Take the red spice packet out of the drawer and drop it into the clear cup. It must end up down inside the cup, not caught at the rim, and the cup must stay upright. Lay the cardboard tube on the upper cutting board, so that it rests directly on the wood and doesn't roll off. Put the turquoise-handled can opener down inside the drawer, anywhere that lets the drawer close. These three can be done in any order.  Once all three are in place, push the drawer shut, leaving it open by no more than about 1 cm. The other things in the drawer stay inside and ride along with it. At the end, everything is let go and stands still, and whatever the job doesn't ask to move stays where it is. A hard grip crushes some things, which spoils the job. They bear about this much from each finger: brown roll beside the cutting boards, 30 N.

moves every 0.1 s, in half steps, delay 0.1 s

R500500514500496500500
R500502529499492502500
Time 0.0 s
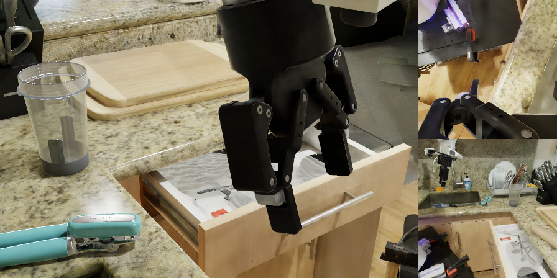C527 R529557332526595484442502418089e623450347

R500504572499478504500
R500506608498468506500
R499508646496458509500
R499510668497452512500
R499512678497446512500
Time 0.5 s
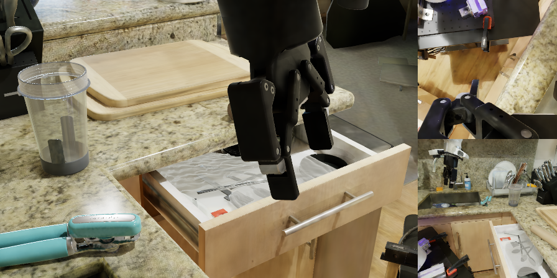C527 R529558348526596487456500410089e623450348

R500512680497444512500
R501512679497442512500
R498512679497442512500
R498512679497442512500
R495512680498442511500
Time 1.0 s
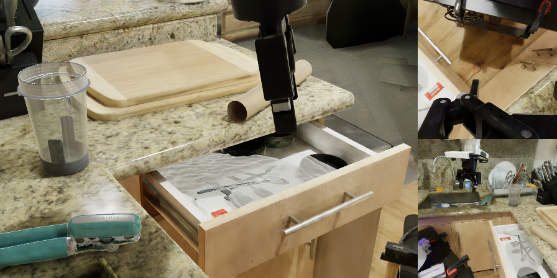C527 R530561382521598494489496401089e621450351

R491508682496442509500
R489508685496442509500
R488508687499442509500
R489508690499442509500
R487508691499442509500
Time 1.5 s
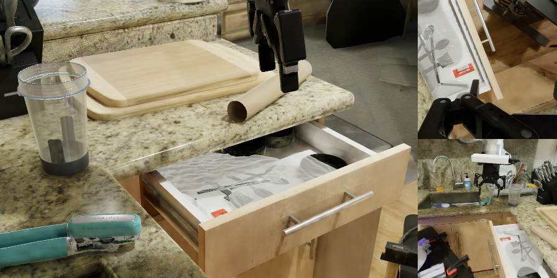C527 R530563414514599497525494403089e614449358

R486508693499442509500
R487510696500440507500
R486510693499442509500
R482512688496442509500
R481512687496444509500
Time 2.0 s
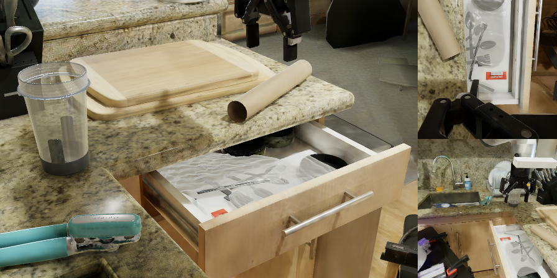C527 R531565448507600501558496418089e601451367

R480512677497448508500
R481510665497452508500
R479510635498462506500
R481506610499468504500
R484504581498476503500
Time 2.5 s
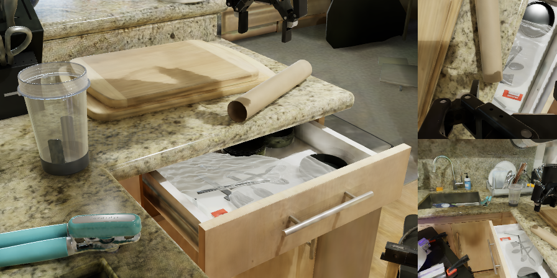C527 R530567476502600501579499438089e587456378

R485498562498480503500
R486496539496486502500
R487494523496492502500
R489492512496494502500
R490492508495496504500
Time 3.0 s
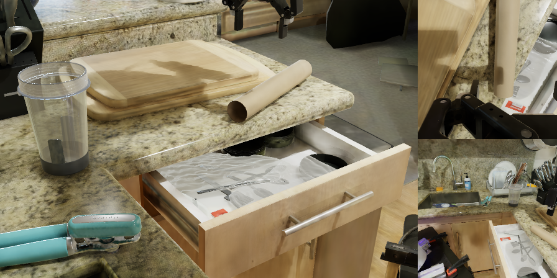C527 R529568485501600502584500445089e582460383

R492492504495496504500
R494492506493498503500
R496494507
R497496505
R496500502
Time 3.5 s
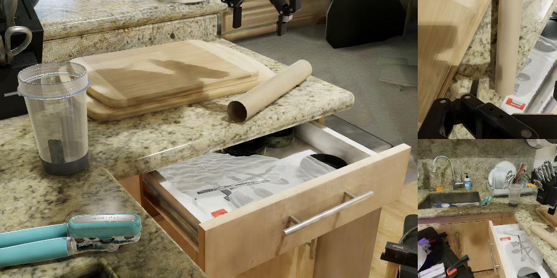C527 R529567485500600500584500446089e581461384

hold
hold
hold
hold
hold
R510508507503500502479
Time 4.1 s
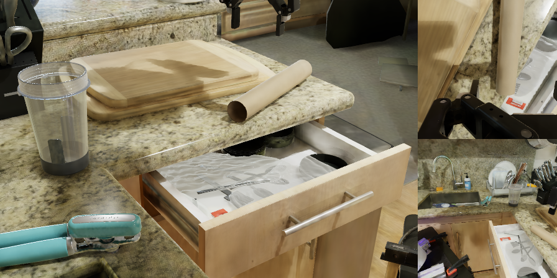C527 R528567485500600499585499447089e581461385

R517518511506500506479
R536546529512502515483
R553572543516504523492
R564590548518504527500
R566594545521504526500
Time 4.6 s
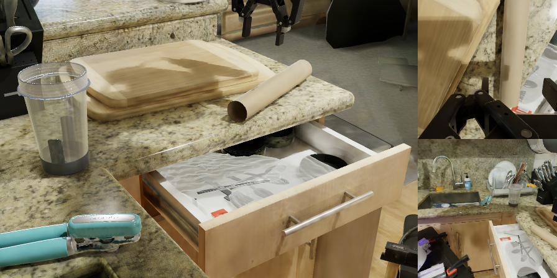C527 R532573491492600503584508446068e582462387

R550586533518502519500
R532578521513502513500
R508572513510500507500
R496570509508500503500
R492570509507500500500
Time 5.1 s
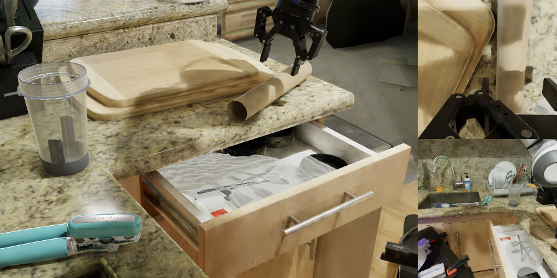C527 R540589497482598509581521445068e582465393

R491570511507500500500
R494554513507500500500
R496540514
R498520513
R498508513
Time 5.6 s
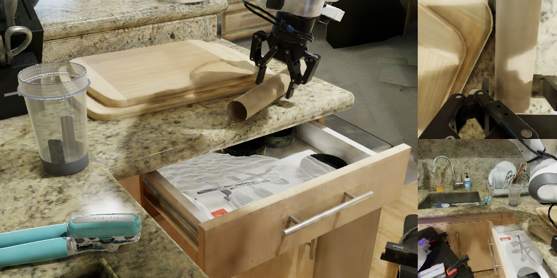C527 R538600497482598510581521445068e578470397

R499500512504500501474
R501498510504500501474
R502498508504500501478
R501500506504500501487
R501500506
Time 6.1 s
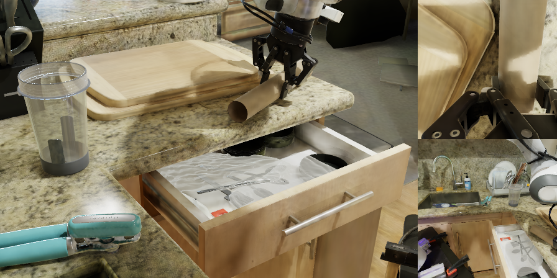C527 R538600498481598511581521445044e578470398

hold
hold
hold
R502502497
R503502495
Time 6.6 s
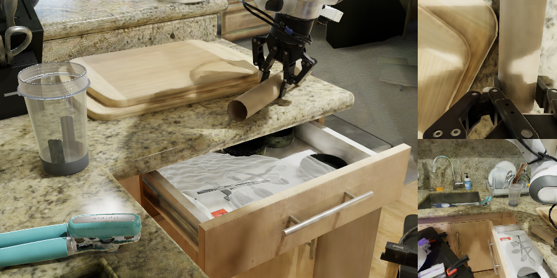C527 R538600499481597512581522445042e578470398

R503502495
R503502495
R504490493
R506478492
R513444487
R518410483
R491384489498508499500
R460374492497516498500
R411406503495528497500
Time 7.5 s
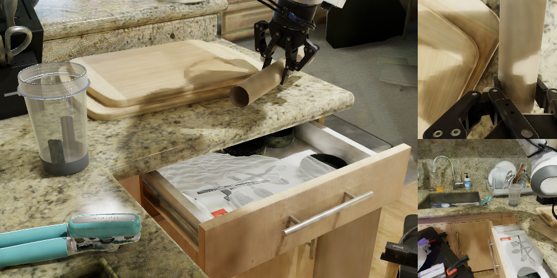C527 R538591501480597514580524445042e580468396

R376446520495534497500
R357482537495538497500
R352506552494540494500
R356516565497542491500
R358518571497540491500
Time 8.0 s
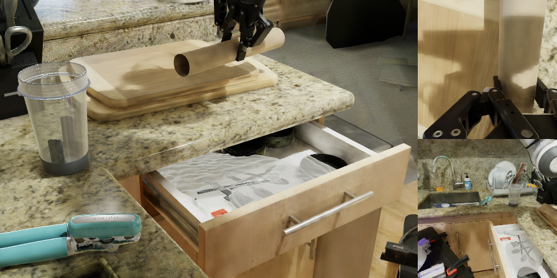C527 R514581503480597516567526430042e574470394

R374512570499538490500
R386508566499534490500
R408502559501528488500
R422500551501524488500
R443496541502518489500
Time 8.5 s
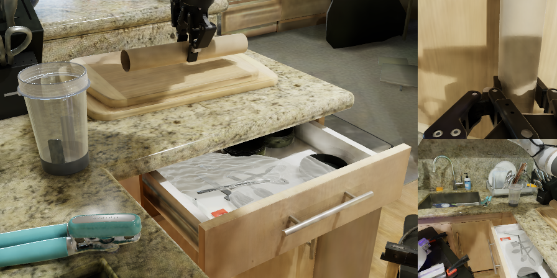C527 R492585511483597517553524418042e561485400

R461494534502516489500
R477492523502512489500
R489490517502508489500
R497490512502506489500
R501488510502506489500
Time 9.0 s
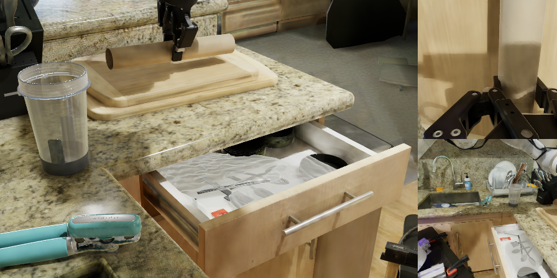C527 R486586514485597518548524416042e558493403

R502488508501506491500
R503488507501506491500
R499490504502506494500
R498494503502504494500
hold
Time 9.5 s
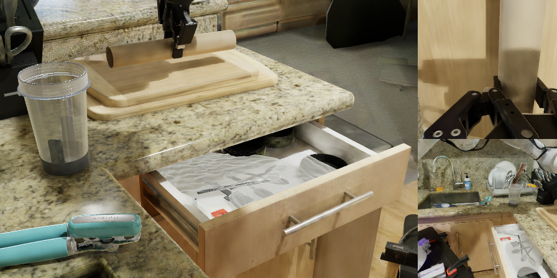C527 R486584515488597519547522415042e557494404

hold
hold
hold
hold
hold
